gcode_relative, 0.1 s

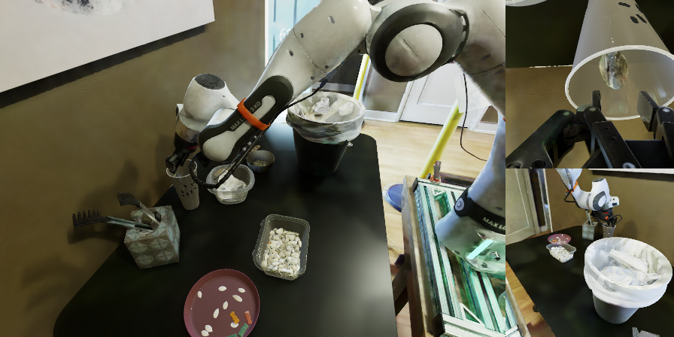R 840 71 174, 50 0 -86, 1 100 0, 41. Camera 352 564 655, 32 -72 -61, -93 -38 -3

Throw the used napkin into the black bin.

G91 G1 X-8.9 Y-7.0 Z7.8 A0.0 B1.6 C-1.4 S47.4
